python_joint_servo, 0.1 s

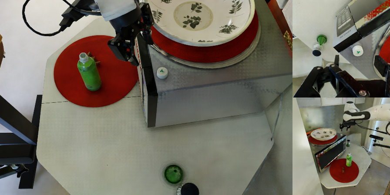R joints -11 32 2 -67 -9 119 26, 786 -160 400, 30 -16 -94, 54 84 3, 70. Camera 778 -551 917, 2 45 -89, 100 -5 0
arm.servo_j([-0.196, 0.553, 0.035, -1.172, -0.161, 2.069, 0.448])
arm.gripper.move(0.070)

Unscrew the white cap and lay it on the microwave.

finish()
